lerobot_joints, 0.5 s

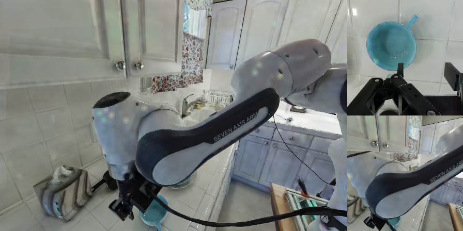R joints 19 33 12 -83 -15 111 41, 620 306 125, 1 -15 -99, 8 99 -15, 60. Camera 409 541 529, 39 -86 -34, -91 -42 4
{"j1.pos": 19.3, "j2.pos": 32.5, "j3.pos": 12.4, "j4.pos": -82.9, "j5.pos": -15.5, "j6.pos": 110.8, "j7.pos": 40.8, "grip.pos": 69}

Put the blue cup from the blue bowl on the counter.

{"j1.pos": 19.1, "j2.pos": 31.2, "j3.pos": 12.5, "j4.pos": -84.9, "j5.pos": -13.9, "j6.pos": 109.9, "j7.pos": 40.7, "grip.pos": 68}
